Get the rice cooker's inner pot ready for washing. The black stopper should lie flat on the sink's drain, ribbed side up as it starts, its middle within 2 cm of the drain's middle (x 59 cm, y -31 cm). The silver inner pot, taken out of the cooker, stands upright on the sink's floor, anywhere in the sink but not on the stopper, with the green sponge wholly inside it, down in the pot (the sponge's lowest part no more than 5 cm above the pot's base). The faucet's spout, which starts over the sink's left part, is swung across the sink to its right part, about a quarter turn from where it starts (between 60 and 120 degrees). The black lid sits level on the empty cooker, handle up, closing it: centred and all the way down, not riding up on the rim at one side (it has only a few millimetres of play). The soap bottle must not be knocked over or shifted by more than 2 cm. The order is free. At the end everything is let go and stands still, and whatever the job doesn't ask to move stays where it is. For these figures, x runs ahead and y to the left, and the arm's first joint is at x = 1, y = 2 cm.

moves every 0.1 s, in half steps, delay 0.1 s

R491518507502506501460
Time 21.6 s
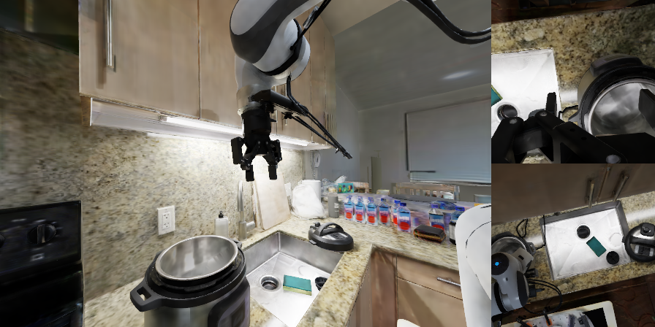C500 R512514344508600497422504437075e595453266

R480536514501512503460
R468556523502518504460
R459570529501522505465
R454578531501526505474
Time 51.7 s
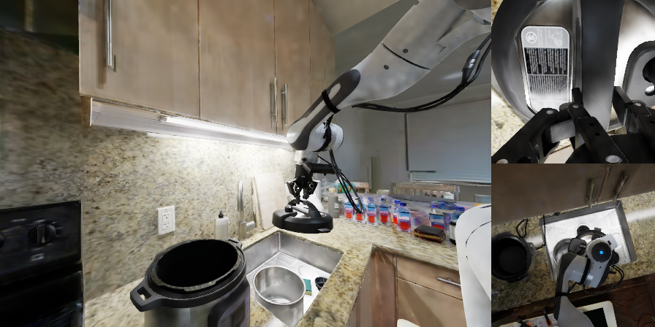C500 R558544413493598516405498469030e591449289

R448422446507490500490
R447424445507490500490
R446428447505488499490
R443432447505488499490
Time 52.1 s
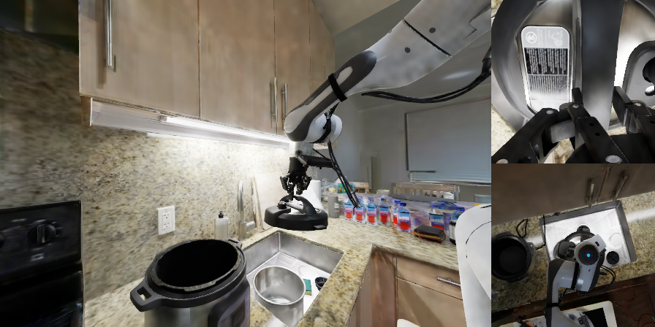C500 R548537403491598516408498462030e595450282

R442434449505492499490
R441438451507494500490
R438442451507500500490
R435444452506502501490
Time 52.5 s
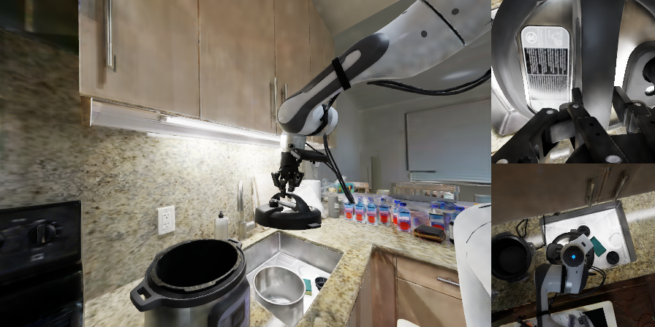C500 R538533395490598515410498455030e597451278

R434448454506504501490
R432452455506504501490
R429456455504506500490
R426458456503506502490
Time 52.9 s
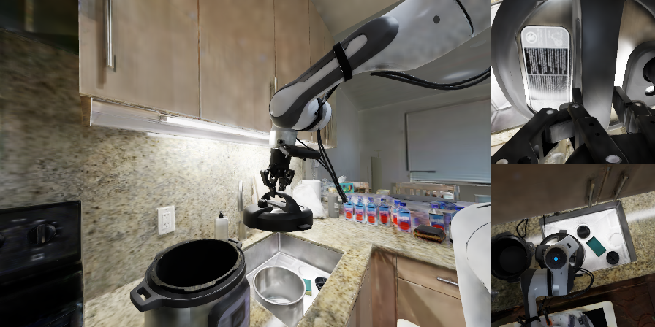C500 R527531387491598516411499454030e598452276

R423460457503506502490
R422462456502506504490
R421464457502506504490
R420466459502506504490
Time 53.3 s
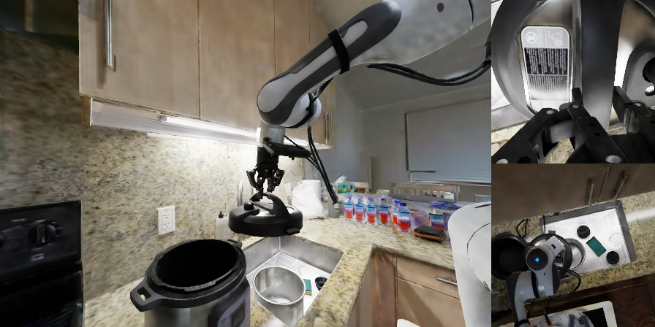C500 R515530378492598517411500454030e597451275

R419466461502506504490
R415468463502506504490
R413468467502506504490
R409466469504506505490
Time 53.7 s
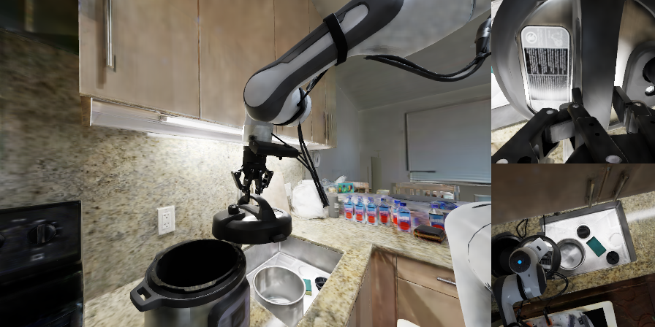C500 R505531370492598516411500454030e596451275

R404464473504506505490
R400462475504506505490
R398462476504506505490
R395464477503506507490
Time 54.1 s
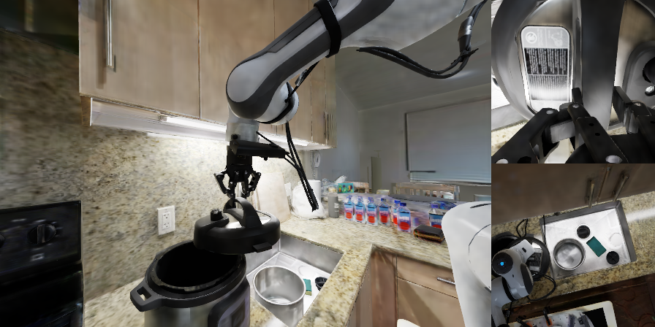C500 R494531361493598516411501455030e593450276

R395470477503506507490
R398476479505504508490
R419476491505504508490
R429482497503504507490
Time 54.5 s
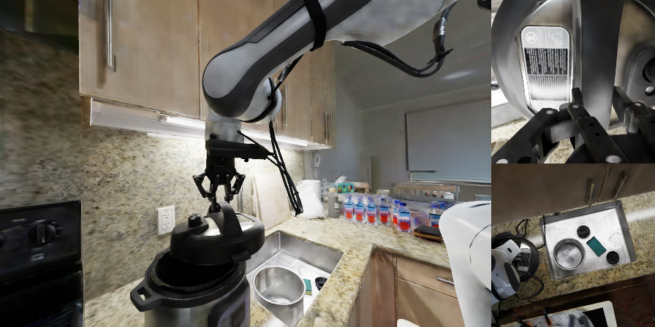C500 R482532355493598517411501454030e588449279

R439484501503506507490
R442486503502506508490
R444484504502506508490
R450480505502506508490
